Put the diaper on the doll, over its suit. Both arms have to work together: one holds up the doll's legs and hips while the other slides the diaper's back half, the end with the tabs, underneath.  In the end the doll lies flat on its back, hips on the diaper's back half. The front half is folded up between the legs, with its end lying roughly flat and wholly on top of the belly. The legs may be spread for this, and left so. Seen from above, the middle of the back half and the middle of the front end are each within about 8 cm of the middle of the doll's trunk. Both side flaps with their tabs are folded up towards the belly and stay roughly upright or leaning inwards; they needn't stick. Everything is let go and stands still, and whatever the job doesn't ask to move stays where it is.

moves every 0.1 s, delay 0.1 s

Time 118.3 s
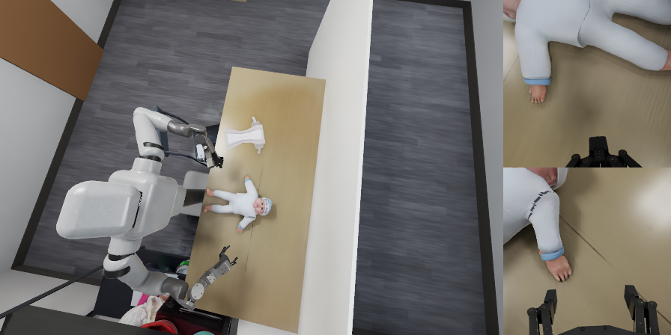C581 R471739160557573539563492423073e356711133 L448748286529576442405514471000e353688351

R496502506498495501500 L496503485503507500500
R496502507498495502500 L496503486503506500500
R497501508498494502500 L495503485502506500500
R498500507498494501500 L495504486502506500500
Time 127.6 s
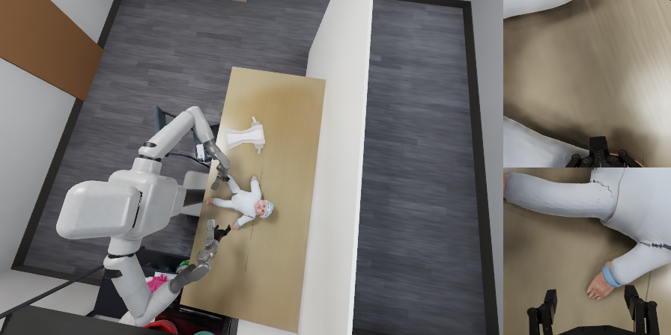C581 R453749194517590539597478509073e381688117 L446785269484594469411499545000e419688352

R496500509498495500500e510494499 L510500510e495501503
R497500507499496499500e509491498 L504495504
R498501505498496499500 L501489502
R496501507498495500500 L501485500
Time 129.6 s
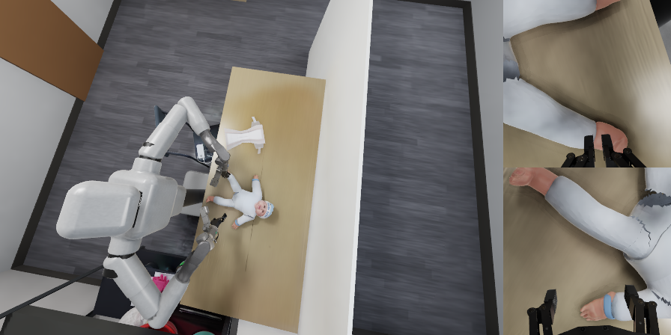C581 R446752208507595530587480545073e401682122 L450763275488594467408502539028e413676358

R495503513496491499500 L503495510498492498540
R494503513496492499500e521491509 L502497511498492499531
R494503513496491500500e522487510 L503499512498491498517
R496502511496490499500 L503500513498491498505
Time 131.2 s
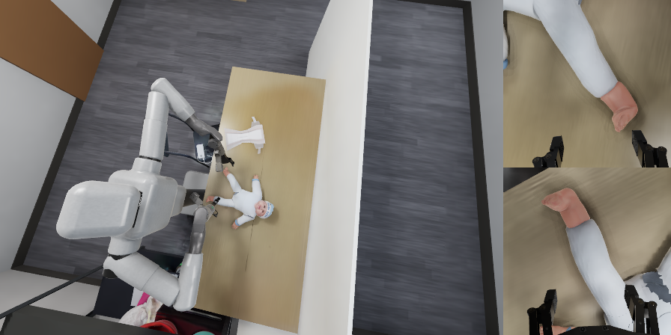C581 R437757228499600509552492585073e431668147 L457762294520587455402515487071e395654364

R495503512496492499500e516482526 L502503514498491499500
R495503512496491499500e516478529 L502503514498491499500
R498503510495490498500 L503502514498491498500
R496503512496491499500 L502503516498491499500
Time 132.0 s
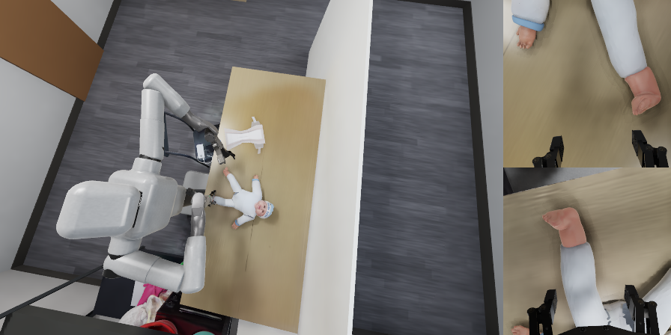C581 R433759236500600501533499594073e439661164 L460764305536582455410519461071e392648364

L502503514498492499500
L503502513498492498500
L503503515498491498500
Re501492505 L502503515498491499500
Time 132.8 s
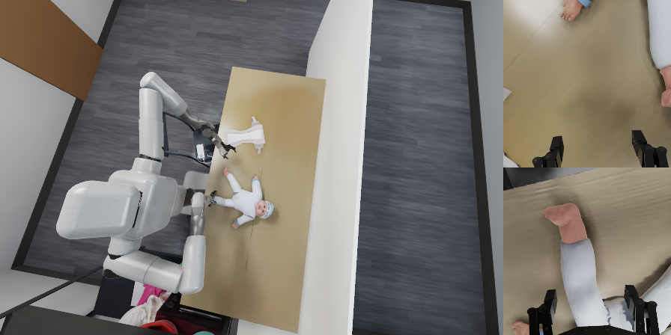C581 R433759236500600501533499594073e439657165 L464765316551576461424519437071e391646364

L502503514498491498500e505497499
L501503513498492499500
L503503514498492499500
L503503515498491498500
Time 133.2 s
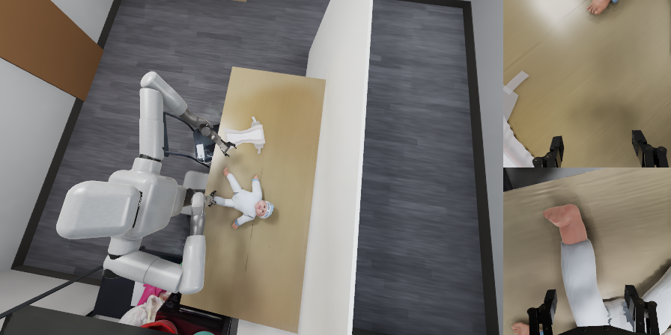C581 R433759236500600501533499594073e439656165 L465765322558573465434518427071e392646363

Re501495504 L502503512498492498500
Re501495504 L501503512498492499500
L503503513497491499500
L503503514497491498500
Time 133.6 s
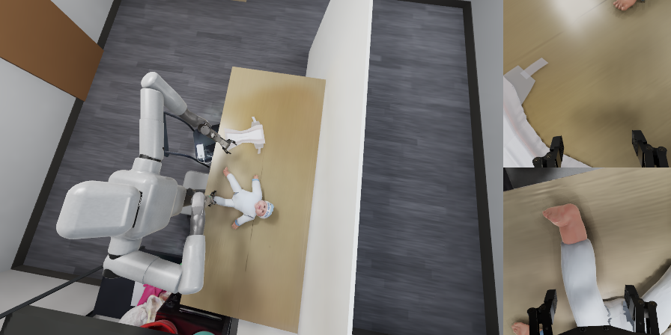C581 R433759236500600501533499594073e439655166 L467766328565570471445517418071e392647364

L502503512498492498500
L502503512498492499500
L503503512497491499500
L504503514497491498500
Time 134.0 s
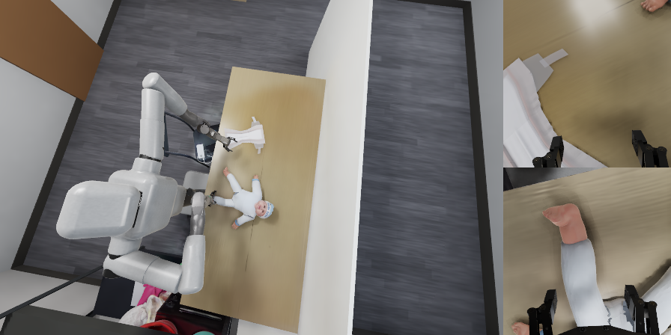C581 R433759236500600501533499594073e439655166 L468767334570568477457515411071e393648364

L503503512498492498500
L503502512498492498500
L503502512497492498500
L503503513497491499500
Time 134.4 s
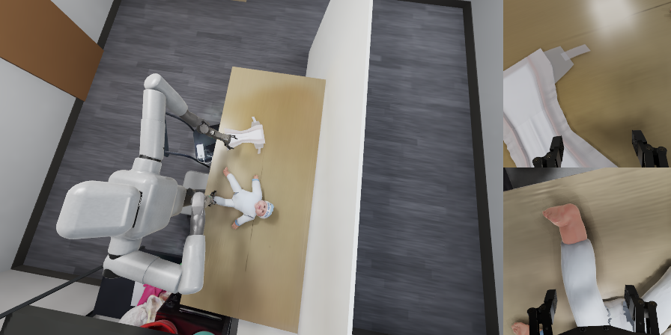C581 R433759236500600501533499594073e439655166 L470767339575564484469513406071e393650364

L503503512498492499500
L504501510498493498500
L503501509498493498500
L502502508498494499500
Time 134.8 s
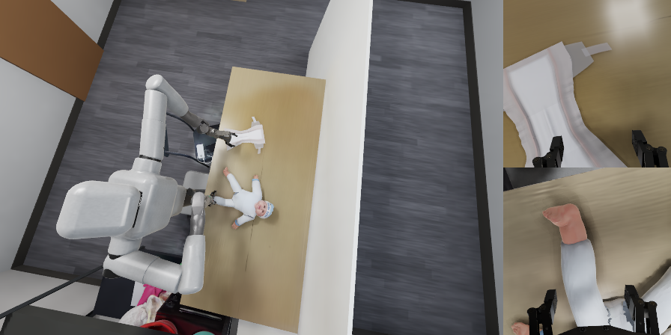C581 R433759236500600501533499594073e439655166 L471768345578562491480511403071e394651364

L502502507498495499500
L503501506499496499500
L503501506499496499500
L502501504499497499500
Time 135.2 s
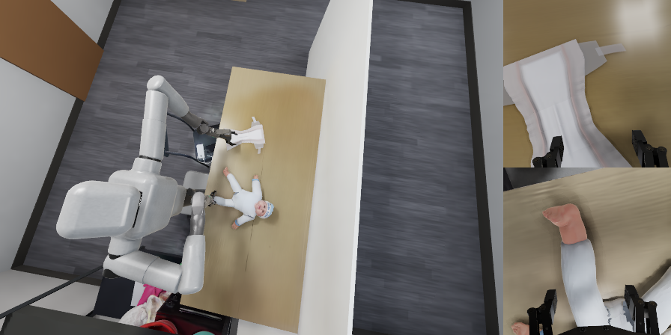C581 R433759236500600501533499594073e439655166 L472768348579561495487509401071e395652364

L501501504499497499500
L502501504499497499500
L502501504499497499500
L502501503499497499500
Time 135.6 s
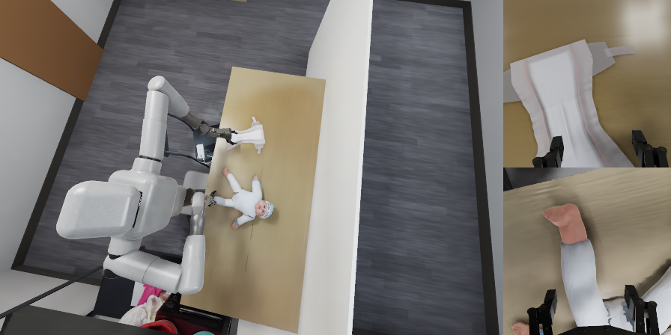C581 R433759236500600501533499594073e439655166 L472768350580560498492508401071e395653364

L501501503499498500500
L502501503499498500500
L502500503499497499500
L502500503
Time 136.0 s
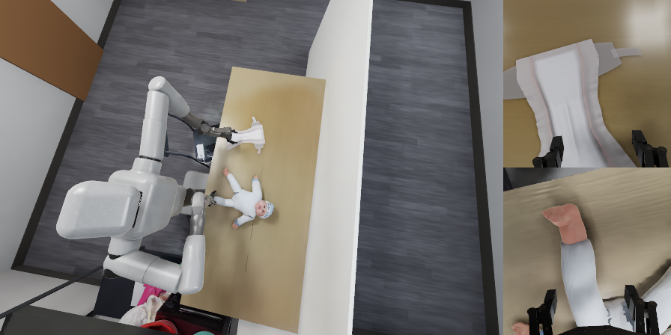C581 R433759236500600501533499594073e439655166 L473769351580559501496507400071e395654364

L501501503499498500500
L502501503499497499500
L502501502
L501501503499498500500
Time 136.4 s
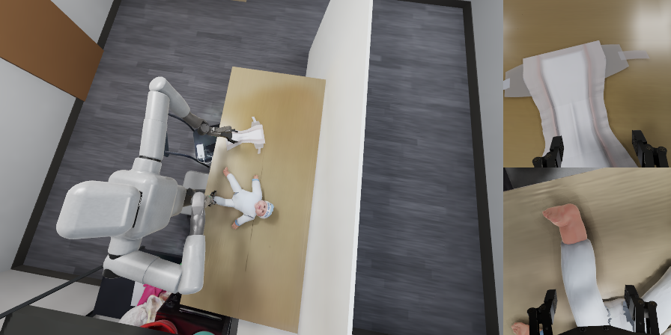C581 R433759236500600501533499594073e439655166 L473769353581559503500506400071e395654364

L501501504499497500500
hold
hold
hold
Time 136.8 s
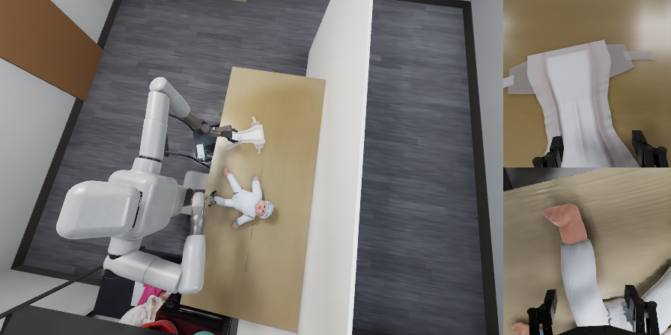C581 R433759236500600501533499594073e439655166 L473769354581559505502505400071e396655364

hold
R500505498500499500500 L503505502500499499500
R500511496500497500500 L505509505499498499500
R500514495499497500500 L505512506499497499500
R499514494499497500500 L506512506499497499500
R499514495500497500500 L505512505499497500500
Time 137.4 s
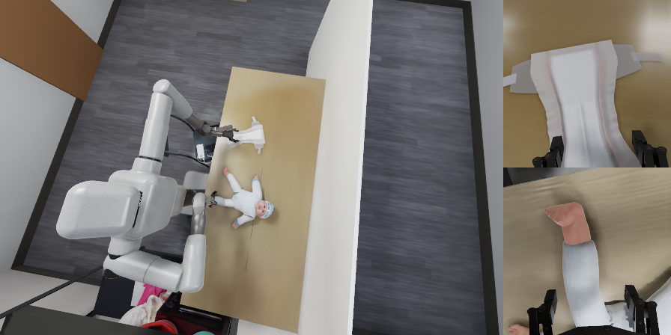C581 R434764234501600500529499596073e439657166 L475773356581558507507503400071e398659364

R499514494500497501500 L506511506499497499500
R499514494500497501500e498514494 L506512506499497499500
R500512495e498514494 L504511505
R497513497 L503509503499499500500
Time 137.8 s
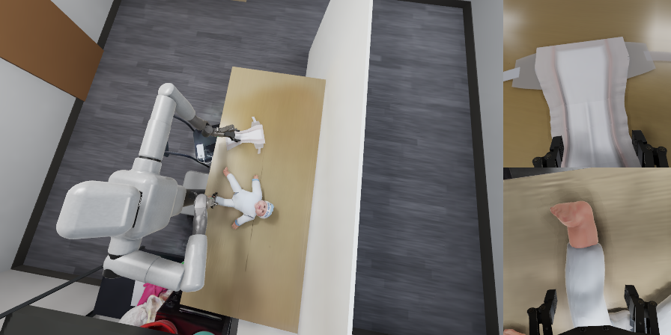C581 R434769232500600500525500597073e439660165 L477778359582557510511502401071e400664364

R499514499 L502508503
R499514499500499500500 L501509501500499500500
R499513499 L501508502
R499512499e498516497 L500508501499499500500
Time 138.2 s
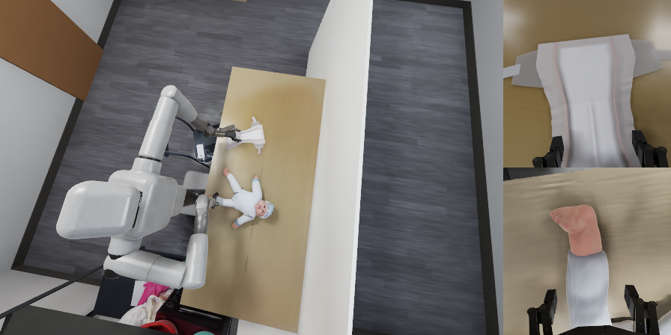C581 R434775232501600501525499597073e439664165 L478781360582557511512501401071e401667363

R498511499e497517496 L500507502
R497510500 L500507501
R499508500 L501505501
R499507500 L500505501500499500500
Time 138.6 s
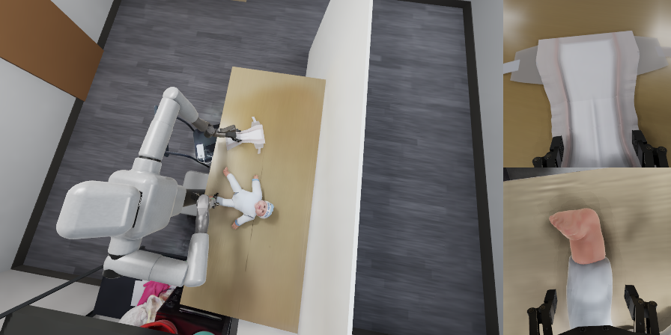C581 R434778231501600501525499597073e438669165 L479783361582557511513501401071e402669363

R499507500 L500505501
R499507500e497511497 L500505500
R499506500e497512497 L500504501
R497505500 L499503500
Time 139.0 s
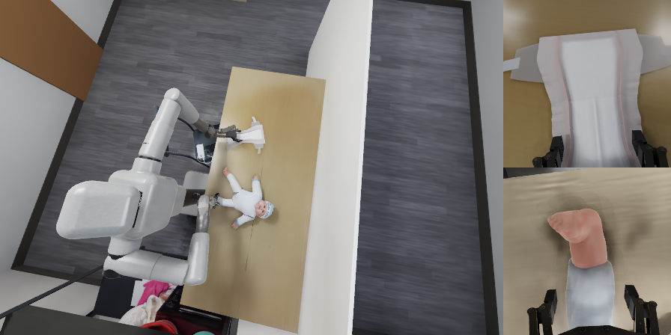C581 R434781231501600500524499597073e438671165 L479785361582556512514501401071e403671363

R499504500 L499503500
R500504500 L499503499
R500505500 L499502499
R499505500 L499502499
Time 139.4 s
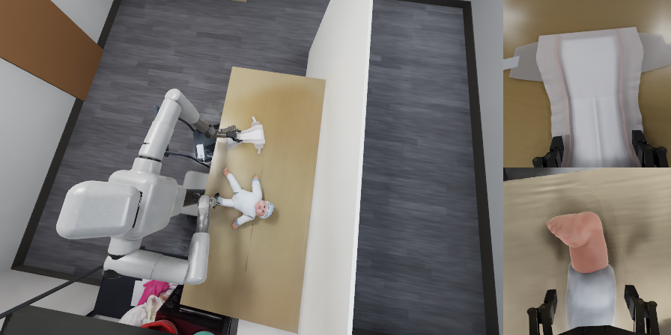C581 R434782231500600501525499597073e437673164 L479786361582556512514501401071e403672362

R499505500 L499503500
R499505500e497509498 L499503500
R499505500e497510497 L499503500
R498504501 L499503499
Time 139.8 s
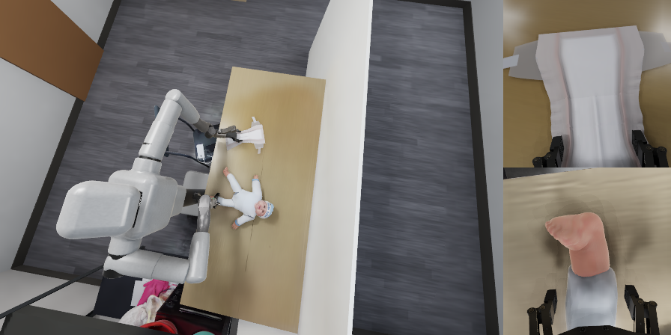C581 R434784231501600500524499597073e437675164 L479786361582556512514501401071e403672362

R499504501 L499503499
R500504500 L499502499
R499502501500499500460 L499501500500500500464
R499501500500499500460 L499501500500500500464
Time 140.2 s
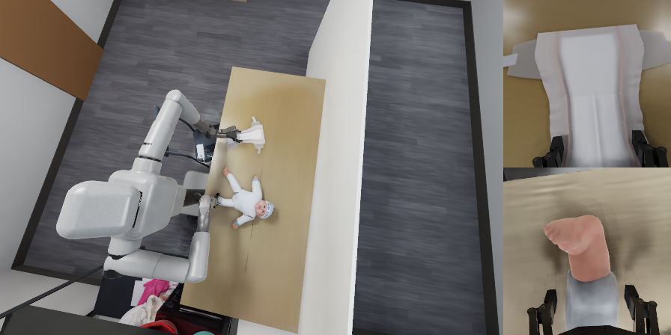C581 R434786231500600500524499597060e436676164 L479787361582556512514501401060e403673362

R499501500500500500471 L499501500500500500476
R499501500500500500478 L499501500500500500494
R499501500500500500478
R499501500500500500478
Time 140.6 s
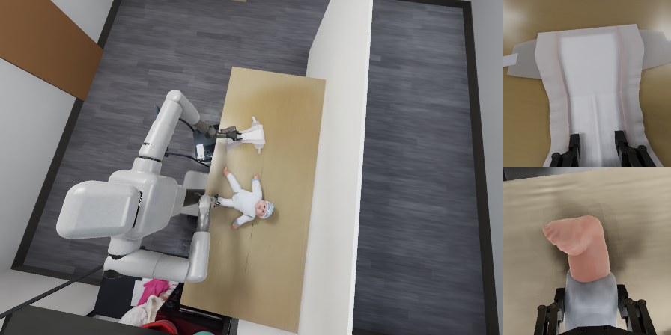C581 R434786231501600501524499597054e437676164 L479787361582556512514501401037e403673362

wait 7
L500500500500500500525
L500500500500500500525
L499501499500500500516
hold
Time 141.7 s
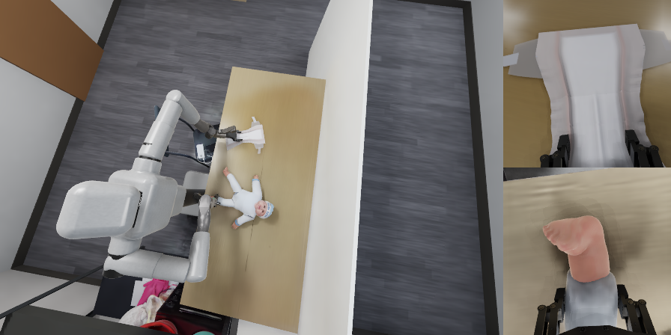C581 R434786231501600501524499597054e437676164 L479787361582556512514501401060e403673362

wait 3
L501500500
L501502500
L501503501
L501503501
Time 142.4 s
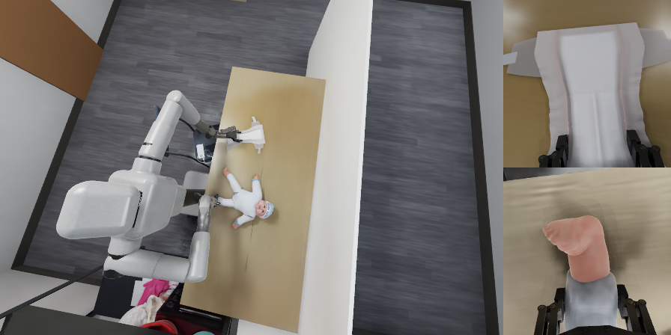C581 R434786231501600501524499597054e437676164 L479788361582556512514501401061e404674362

hold
hold
L500501500500500500475
L500501500500500500475
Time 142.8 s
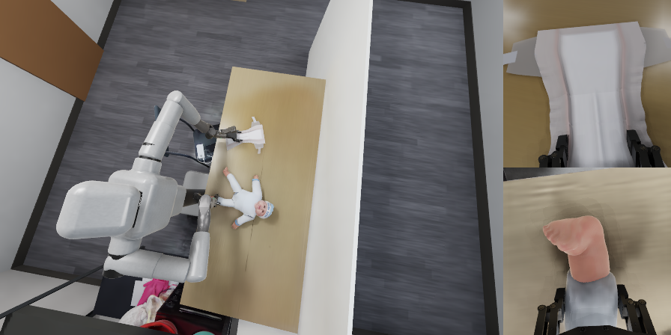C581 R434786231501600501524499597054e437676164 L479788361582556513514501401052e404674362

L500500500500500500484
L499500500500500501488
L499500500500500501488
L500500500500500500488
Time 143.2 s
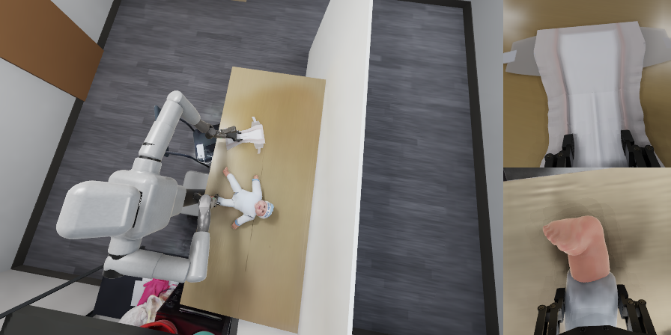C581 R434786231501600501524499597054e436676164 L479788361582556512514501401049e404674362

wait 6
R499498494500496500490
R499495489500492500490
R499493486500490501490
R500492488500491500490
